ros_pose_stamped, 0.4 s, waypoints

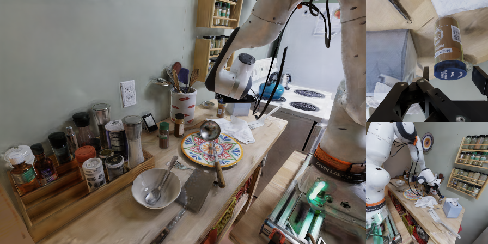R 537 -198 116, 48 -45 -75, 66 75 -3, 63. Camera 28 646 459, 62 -63 -46, -69 -72 5
pose: {position: {x: 0.5366, y: -0.1981, z: 0.1160}, orientation: {x: 0.328, y: 0.877, z: -0.136, w: 0.323}}
gripper: {position: 0.0628}

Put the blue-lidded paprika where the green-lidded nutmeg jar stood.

pose: {position: {x: 0.5455, y: -0.2009, z: 0.1016}, orientation: {x: 0.336, y: 0.875, z: -0.125, w: 0.325}}
gripper: {position: 0.0631}
